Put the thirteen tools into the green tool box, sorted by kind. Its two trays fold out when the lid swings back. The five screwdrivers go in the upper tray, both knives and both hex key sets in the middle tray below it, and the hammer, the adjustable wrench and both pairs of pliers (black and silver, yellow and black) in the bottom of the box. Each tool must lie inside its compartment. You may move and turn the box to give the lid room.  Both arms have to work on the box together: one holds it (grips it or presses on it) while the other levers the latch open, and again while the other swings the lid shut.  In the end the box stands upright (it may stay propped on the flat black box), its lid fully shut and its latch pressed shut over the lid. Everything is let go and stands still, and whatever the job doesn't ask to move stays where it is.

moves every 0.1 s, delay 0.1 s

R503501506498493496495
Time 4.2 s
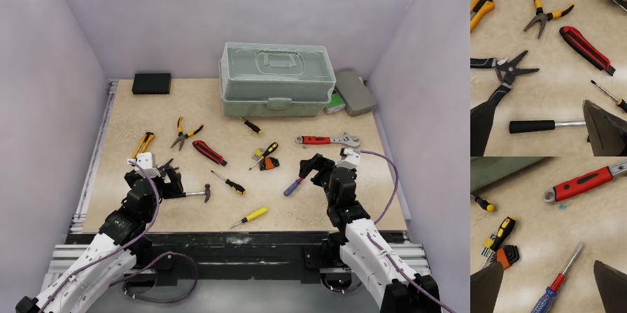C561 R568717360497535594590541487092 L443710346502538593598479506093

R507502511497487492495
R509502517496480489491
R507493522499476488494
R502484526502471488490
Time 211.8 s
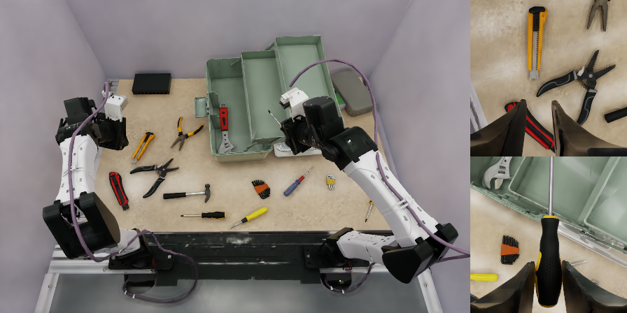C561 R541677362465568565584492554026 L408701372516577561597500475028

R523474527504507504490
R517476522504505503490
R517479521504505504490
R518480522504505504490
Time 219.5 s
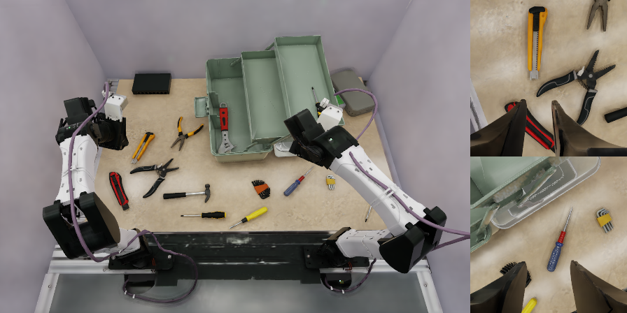C561 R555690357526574563588508454044 L408701372516577561597500475028

R502553485497516494500
R502545487496512494500
R503544490498513495500
R504543491499515495500
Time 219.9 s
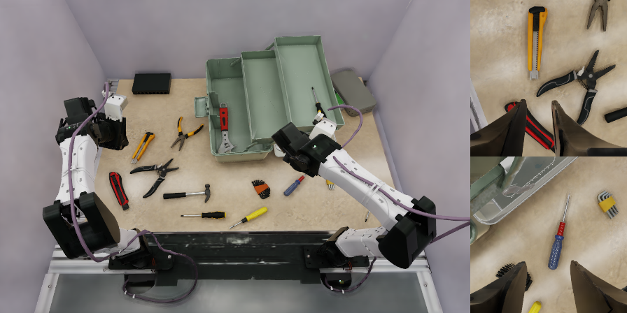C561 R553701354532575558583507445044 L408701372516577561597500475028

R505549489499515494500
R505543489498512493500
R507538490499511493500
R509531492500511494500
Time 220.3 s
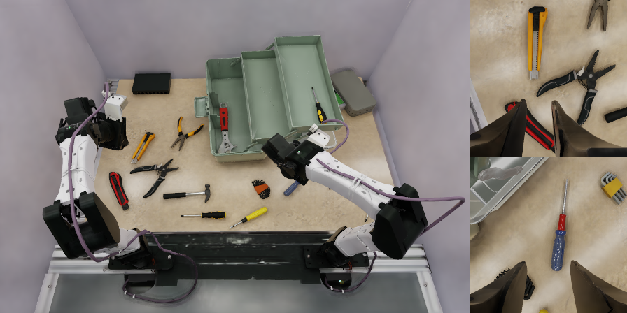C561 R551712352538575553577506436044 L408701372516577561597500475028

R510530492500510493500
R511530491498508492500
R512526491498507492500
R513522491498506492500
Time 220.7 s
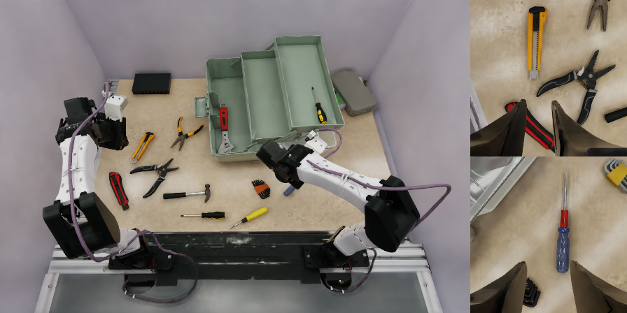C561 R550719352542575551572508431044 L408701372516577561597500475028

R514520490498505492500
R515519489497504491500
R515519489497504491500
R515519489497504490500
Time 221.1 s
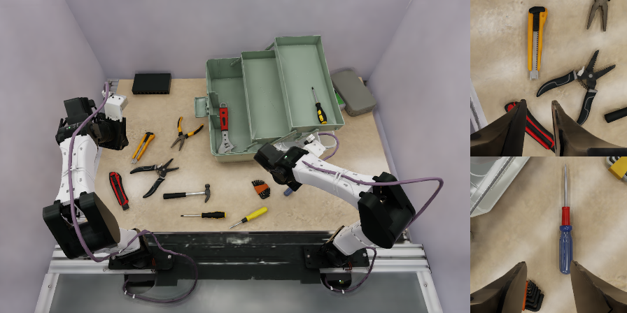C561 R549721352543575551569509428044 L408701372516577561597500475028

R516517489497503490500
R517514489496502490500
R518511490496502490500
R518510490496501490500
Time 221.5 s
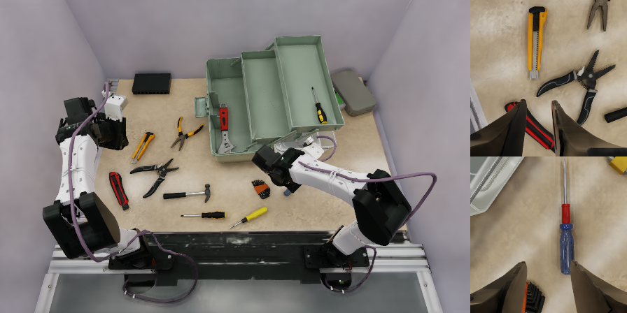C561 R549723352544575550567509427044 L408701372516577561597500475028

R518510490496501490500
R518509490496501490500
R516508490496501491500
R512505492497500494500
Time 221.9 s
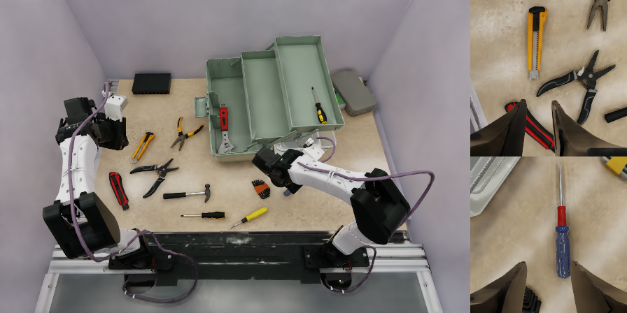C561 R551725351548573549567506426044 L408701372516577561597500475028

R508501495498500496500
R504500497
R501498499
hold
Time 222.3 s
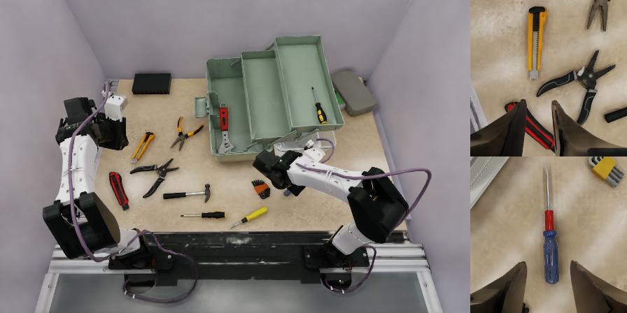C561 R553726350551572547567501426044 L408701372516577561597500475028

hold
R498499501
R498499501
R498499501
R498499501
R498499501
R498499501
R498499501
R500513501500497501500
R501527501500493501500
R502536500500493501500
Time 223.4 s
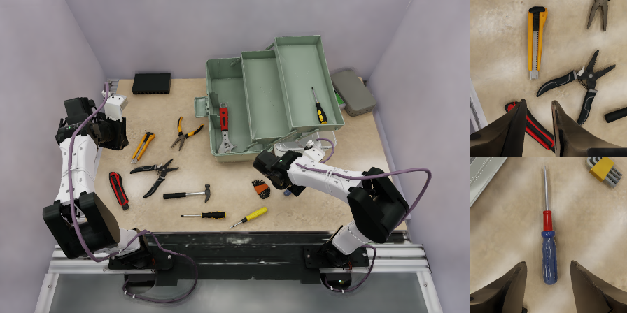C561 R554728349551572548568501427044 L408701372516577561597500475028

R500536502500494501500
R494530506502496502500
R493530507501498502500
R496527504
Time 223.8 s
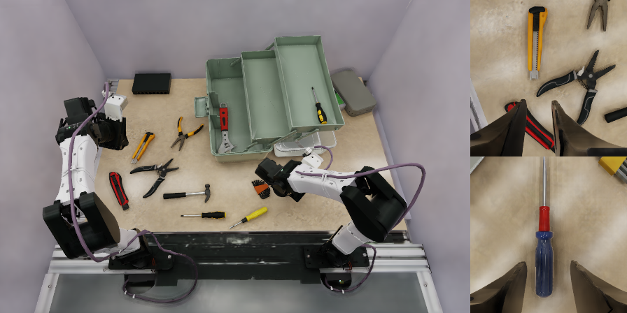C561 R554737349548572550571501430044 L408701372516577561597500475028

R498523502
R498515501
R499510501
R500508500
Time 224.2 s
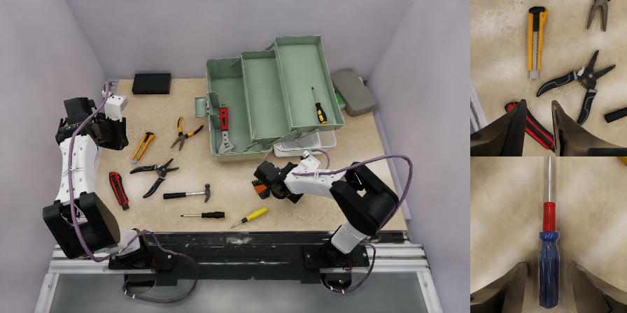C561 R553741350547572551571503430044 L408701372516577561597500475028

R501507499
R502507498498499499460
R503507497498499499460
R503507497498499499466
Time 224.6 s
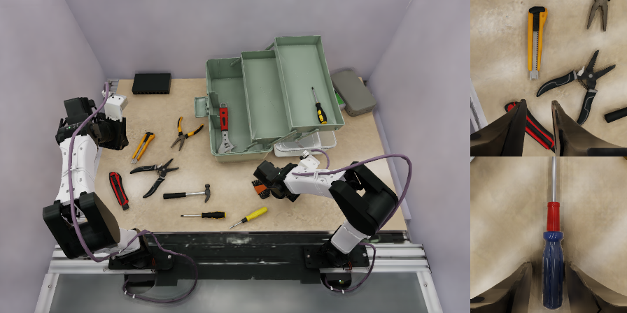C561 R553742350547572552572503430020 L408701372516577561597500475028

R503506497498499499480
R503506496498500499480
R503506496498500499480
R504485495
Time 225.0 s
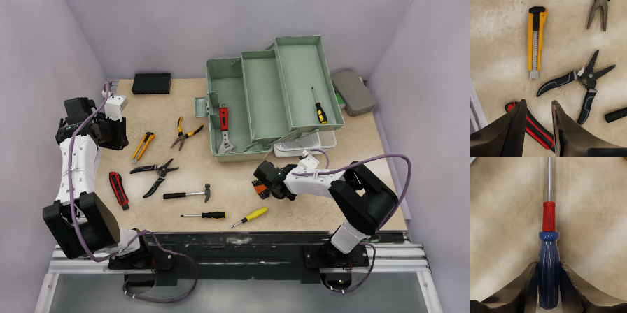C561 R553742350547571552572503431020 L408701372516577561597500475028

R505465494499501500490
R514444489505503501490
R519425487512505504490
R526417487518506505490
R532416487520507503490
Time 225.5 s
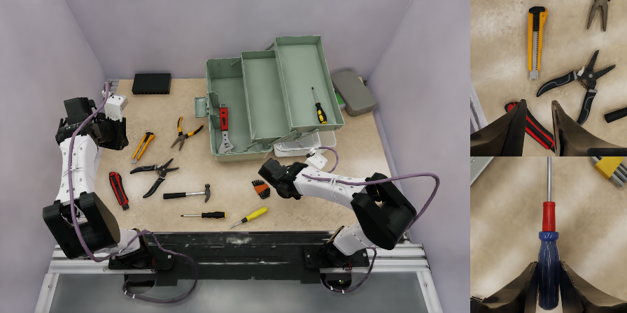C561 R557726347545570555570510430020 L408701372516577561597500475028

R535418492520507500490
R535417496520506498490
R535416505520504497490
R534415511519502495490
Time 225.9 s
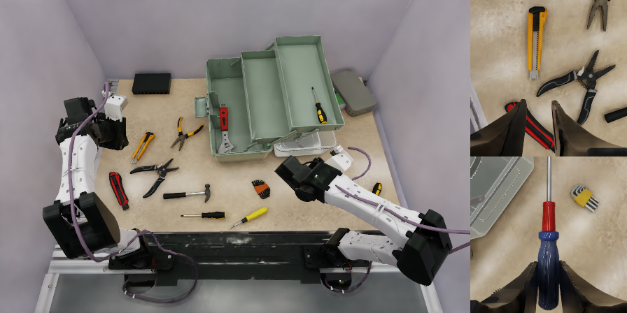C561 R565705345545561565567526430020 L408701372516577561597500475028

R533418522517499493490
R529420531515495491490
R521426545512489489490
R513429556510484489490
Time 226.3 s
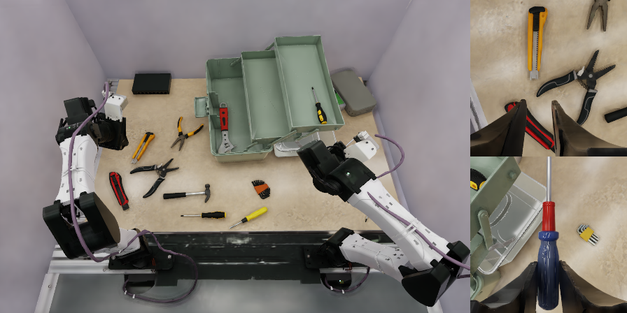C561 R575685352549550572568530433020 L408701372516577561597500475028

R501440559507480491490
R493450559505477492490
R488458557504476493490
R488466542504480496490
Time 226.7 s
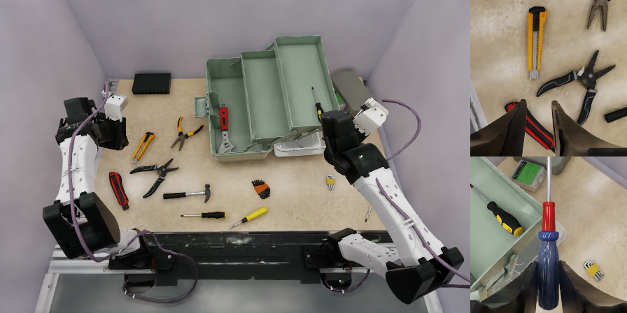C561 R578676367543547577579521443020 L408701372516577561597500475028

R488464542505480498490
R487464544505479498490
R488465548505480498490
R486470552503478498490
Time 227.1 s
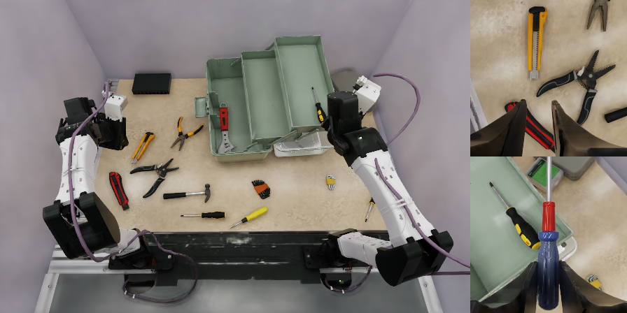C561 R577673379533550580588514455020 L408701372516577561597500475028

R485472552502476498490
R486471545504478499490
R486473546503477498490
R484475546502476498490
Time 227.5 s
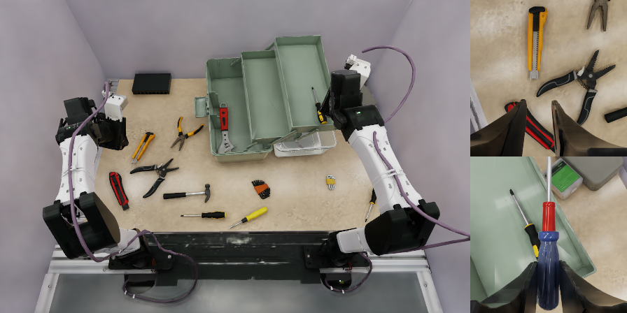C561 R574674391521556581595508470020 L408701372516577561597500475028

R486474540503479499490
R487479537501479499490
R488483530499480499490
R488481531500481499490
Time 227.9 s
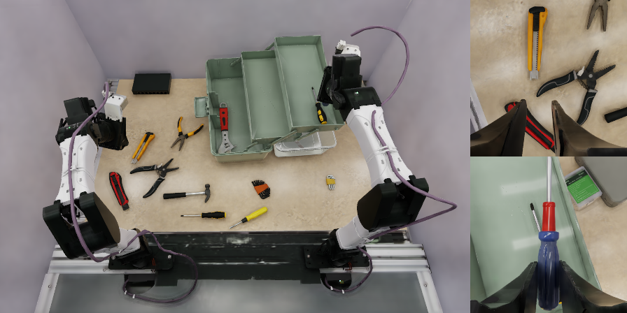C561 R572674403508560580599504487020 L408701372516577561597500475028

R490481523502485500490
R491484517501487500490
R492482514502488501490
R493478517503489501490
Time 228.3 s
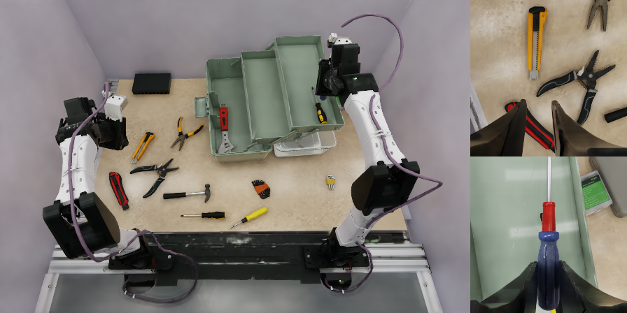C561 R570676409501565576600501498020 L408701372516577561597500475028

R495479516504490501490
R495481513503491501490
R495482512504492501490
R495480512504492502490
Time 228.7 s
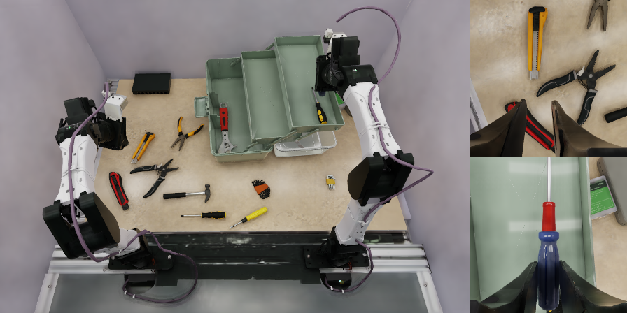C561 R569676413497567574600500504020 L408701372516577561597500475028

R495480512504493502490
R496479510505494502490
R496479507506495502490
R497479504506496503490
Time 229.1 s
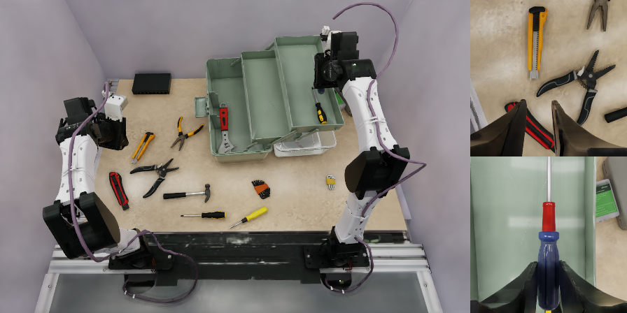C561 R569677415494569572600499508020 L408701372516577561597500475028

R497477505507497503490
R497477505507498503490
R498476506508498503490
R498478506507498503490
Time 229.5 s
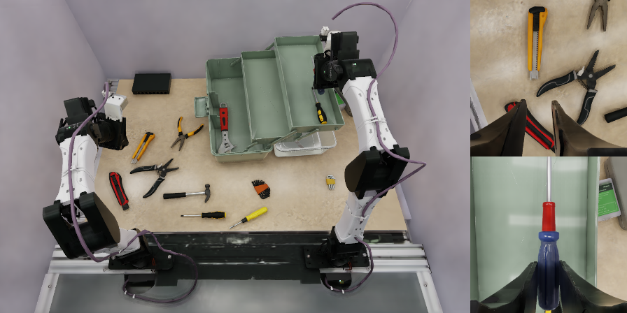C561 R568676415493568573600500510020 L408701372516577561597500475028

R499484504506499502490
R499488503504499501490
R498493502503499501490
R499494501
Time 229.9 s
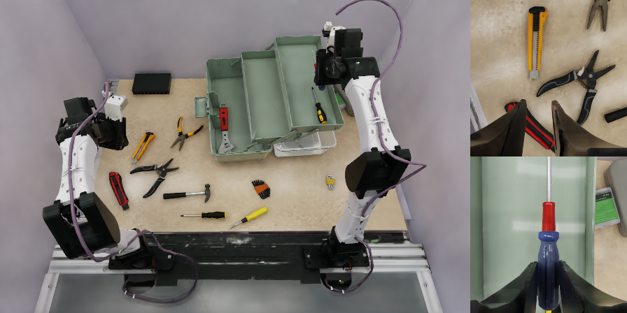C561 R568673416491566575599502511020 L408701372516577561597500475028

R499495501
R500496500
R501497499
R501497499
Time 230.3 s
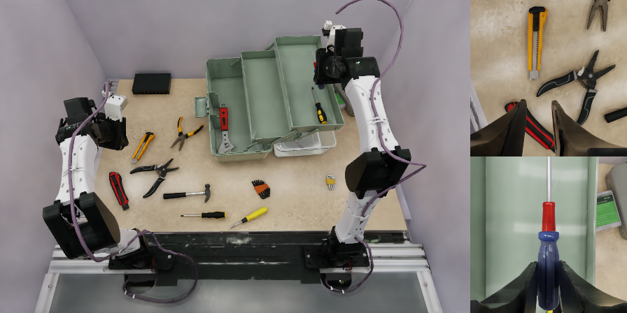C561 R568672416490565575599502512020 L408701372516577561597500475028

R501498499
R501498498
R501498498
R501498498
R500498498
R500498498
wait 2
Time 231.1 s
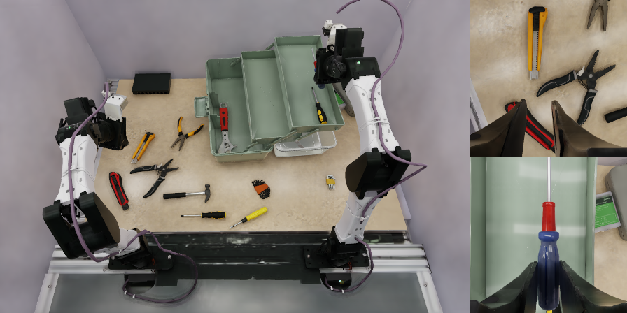C561 R568672416490564576599502512020 L408701372516577561597500475028

hold
R500503500
R500503500
R500503500
R501518502
R501533504499501500490
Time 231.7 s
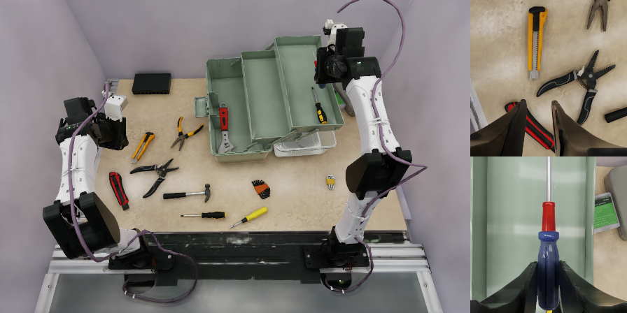C561 R568672416490564576599502512020 L408701372516577561597500475028

R501533504
R501534508
R501531511504501500490
R501527511505501500490
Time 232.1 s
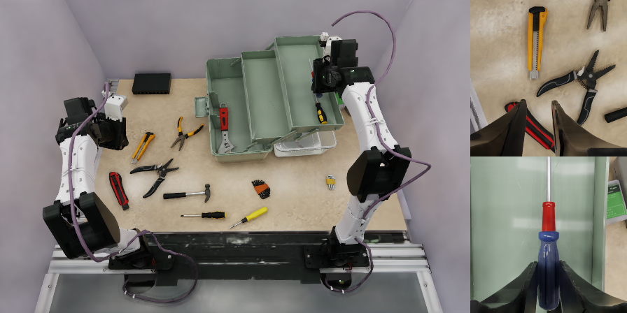C561 R568685416490567573599502511020 L408701372516577561597500475028

R501521509504501500490
R500505510505501500515
R500497508505501500515
R500496505503501500514
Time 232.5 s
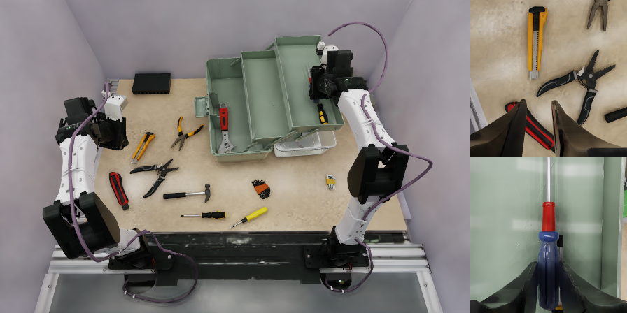C561 R568690417490565575599502511032 L408701372516577561597500475028

R500498502
R501481498
R501462495
R504444491501503500500
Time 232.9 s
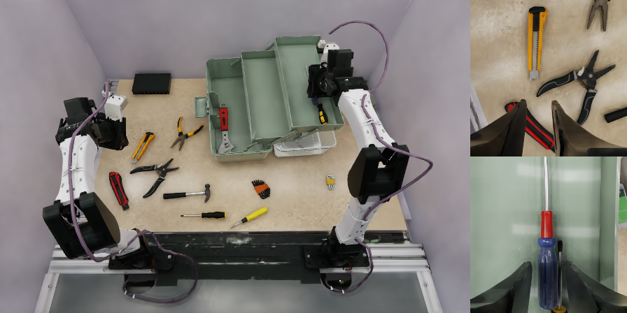C561 R568685418490564576599502511034 L408701372516577561597500475028

R508440487501505500500
R519465476498511501505
R529485468497517503505
R529499470497518503500
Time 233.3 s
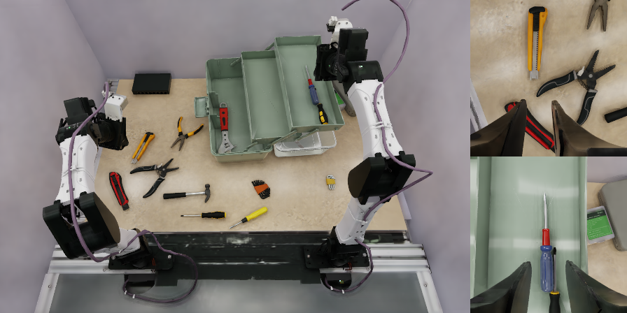C561 R571666415493557582600502507037 L408701372516577561597500475028

R532503469499520504500
R533504471501521504500
R530508476501519504500
R533509477503520504508
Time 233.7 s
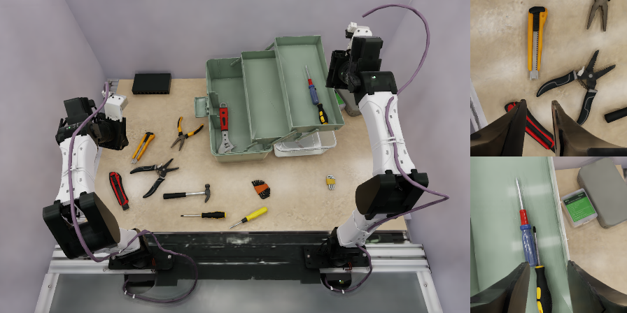C561 R580665404506556582599505490038 L408701372516577561597500475028

R533511478505520504508
R534516475504520505506
R534520474504520505505
R533521476504518505505
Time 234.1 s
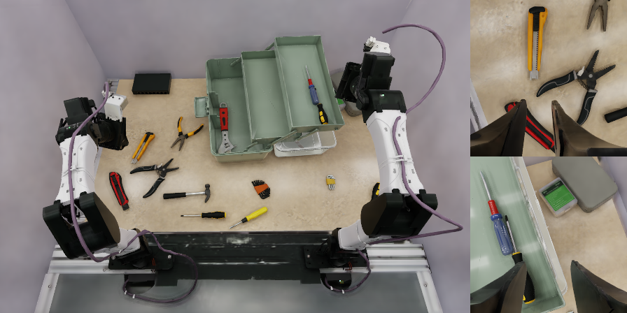C561 R590668395518554582596508473046 L408701372516577561597500475028

R531525476503517504500
R523521484502513504500
R522523485501512503505
R521527484500511503505
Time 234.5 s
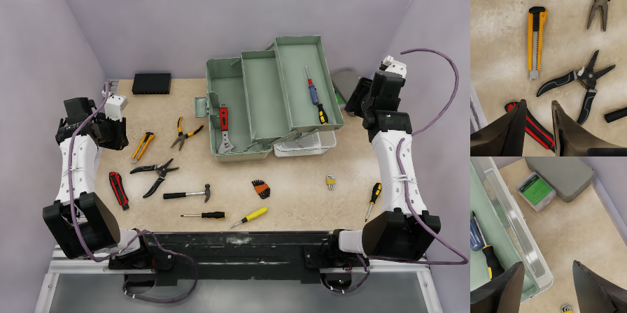C561 R597673387527552581592512462050 L408701372516577561597500475028

R525534479499512504500
R521529483499510503500
R520528484499509503500
R518530484499508503500
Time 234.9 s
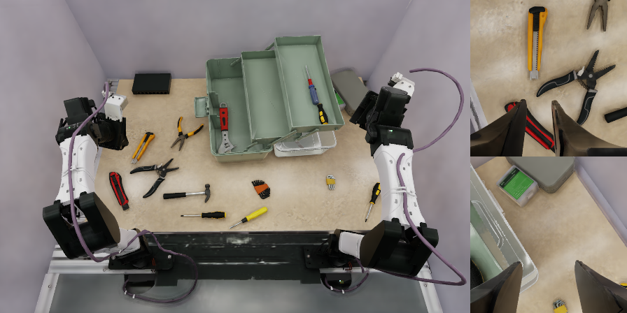C561 R604680380533553578587514454053 L408701372516577561597500475028

R521537479497509503500
R516532484497507503500
R514531485497505503500
R515532485497505503500
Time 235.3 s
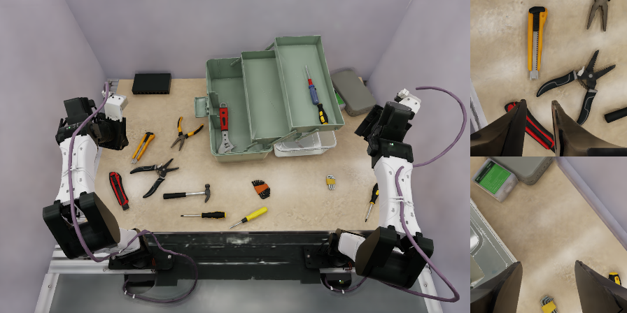C561 R610688373539554574583513446053 L408701372516577561597500475028

R518540480496505504500
R513534484496504503500
R512534485495502503500
R512534485494501502500
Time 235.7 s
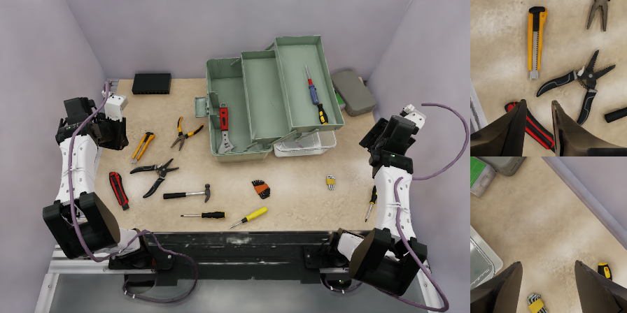C561 R615697367542557570579514441053 L408701372516577561597500475028

R516540479493502502500
R512535483493501502500
R511535483493500501500
R511535483493499501500
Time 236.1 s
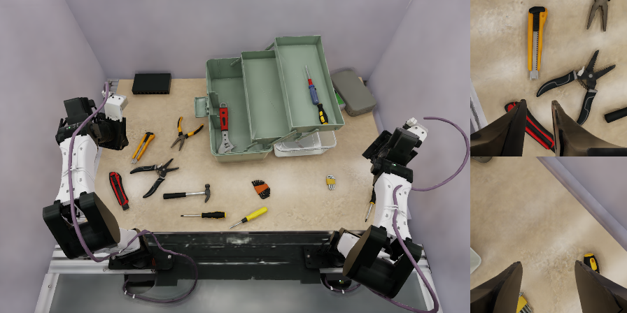C561 R620706361544561566577512437053 L408701372516577561597500475028

R514539479492500501500
R511535482492500501500
R509531486492498501500
R507528489492497501500
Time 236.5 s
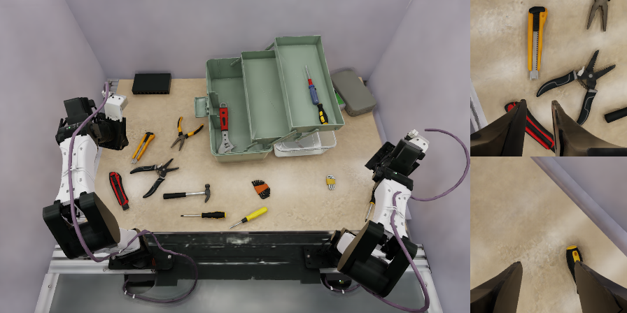C561 R624714354546564561576508435053 L408701372516577561597500475028

R507528488492498501500
R506530488491498502500
R503528490492498502500
R503525491493498503500
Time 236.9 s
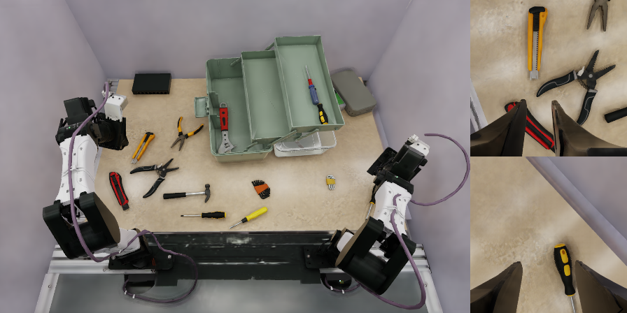C561 R627718351547566559576504435053 L408701372516577561597500475028

R502523492493498503500
R501523493493499503500
R500523493493499503500
R500524492493499503500
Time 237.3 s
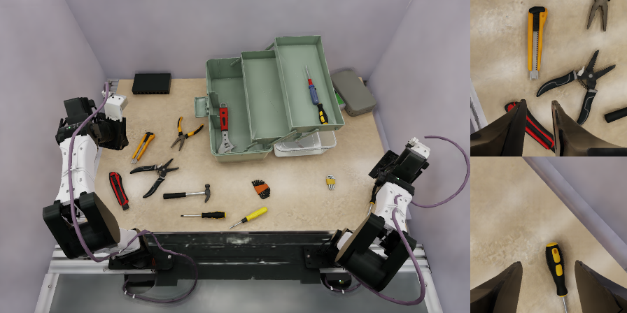C561 R628720350547567557576502436053 L408701372516577561597500475028

R500522492494499503500
R499519494495499504500
R498517496495499504500
R497516498496499504500
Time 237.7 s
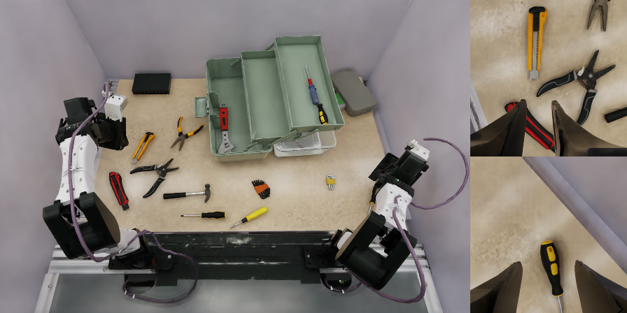C561 R629721348547568556576500435053 L408701372516577561597500475028

R497516498496499504500
R497515498496499504500
R496514497496500504500
R497509497497500503500
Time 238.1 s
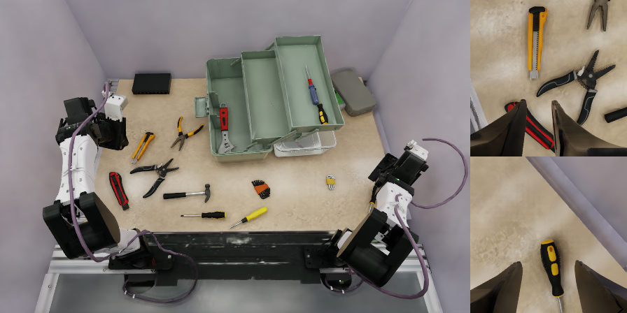C561 R629724348545570555577500436053 L408701372516577561597500475028

R498505498
R498502499
R499502499
R499501499
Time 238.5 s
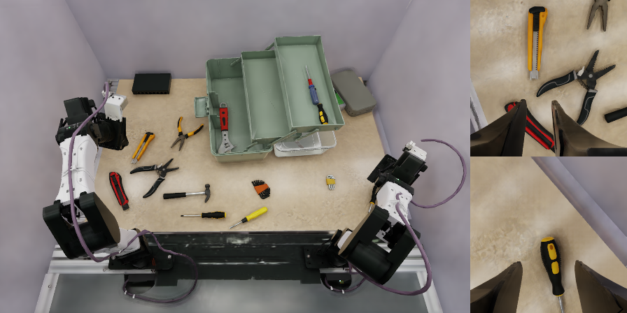C561 R628725348545571554577500436053 L408701372516577561597500475028

R499501499
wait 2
R498504496500493500500
R497506493500485499500
R497514492500482499500
R497516495501480498500
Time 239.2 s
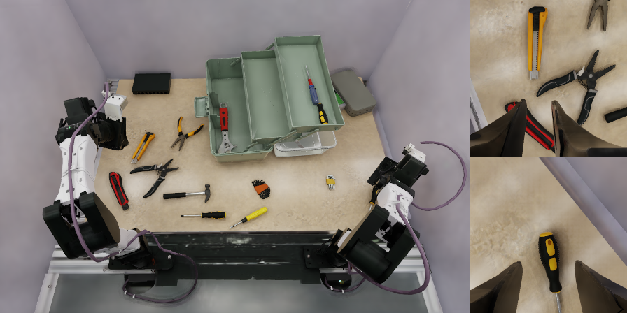C561 R628729345539574555581501441053 L408701372516577561597500475028

R497519503502484497500
R500522507503488496500
R502524509503492496500
R505523509504495496500
